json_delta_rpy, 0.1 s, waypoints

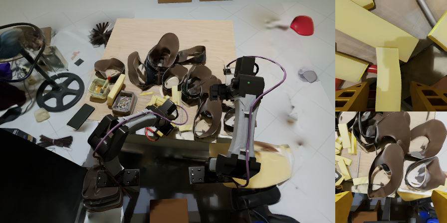R 276 -275 297, 46 1 -89, -2 -100 -2, 93. L 248 -13 29, 16 -16 -97, -70 -72 0, 46. Camera -145 -29 963, 47 0 -88, -4 -100 -2

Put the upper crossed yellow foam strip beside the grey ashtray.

{"right": {"position": {"x": 0.0, "y": 0.1, "z": 0.1}}, "left": {"position": {"x": -0.5, "y": 0.9, "z": -5.3}, "rotation": {"roll": 0.3, "pitch": 1.1, "yaw": 0.1}, "grip": 0.50}}
